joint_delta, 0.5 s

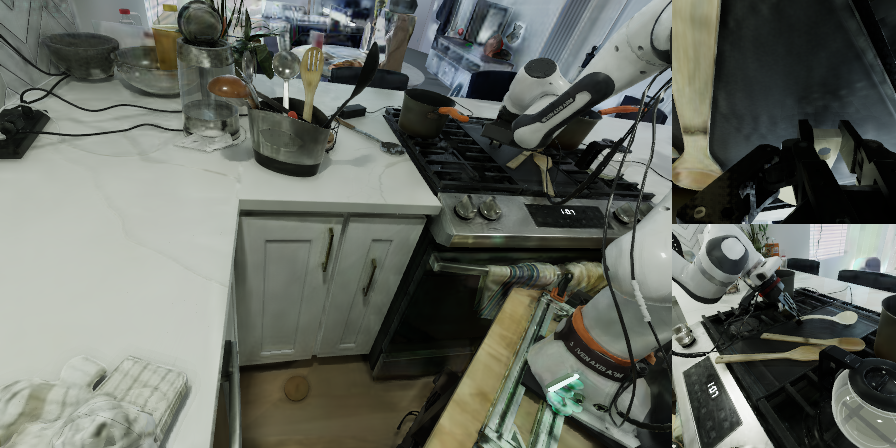R joints -39 17 -15 -120 -48 167 69, 422 -558 47, 13 -59 -80, 98 22 0, 22. Camera 221 625 449, 43 -65 -63, -75 -64 15

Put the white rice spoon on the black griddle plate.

R501506499508499501502478
